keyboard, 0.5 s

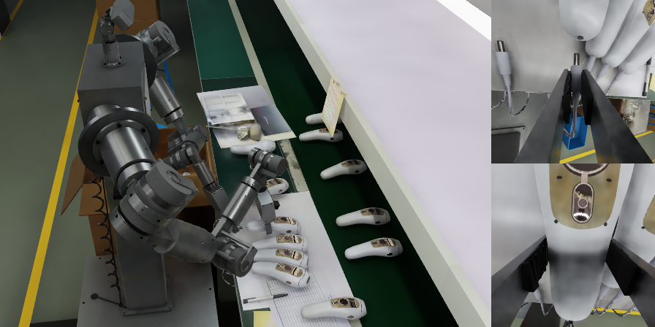R 73 1277 1484, 14 99 3, 23 0 -97, 51. L -38 1273 1463, 46 82 -33, 26 -48 -84, 9. Camera 1337, 0 56 83, 100 0 0

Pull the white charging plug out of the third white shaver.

R> d37 r58 w4 i7 e1 j1 x41 L> d7 f30 w11 x9
